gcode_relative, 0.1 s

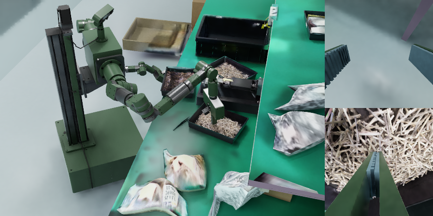R 443 -700 30, 12 0 -99, 7 100 0, 1. L 642 388 -488, 75 -1 -67, -2 -100 0, 86. Base. Head -45 30. Camera -314 -1986 1296, 28 73 -63, 93 -36 0

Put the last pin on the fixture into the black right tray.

T1 G91 G1 X0.0 Y0.0 Z0.0 A0.0 B0.0 C0.0 S0.0
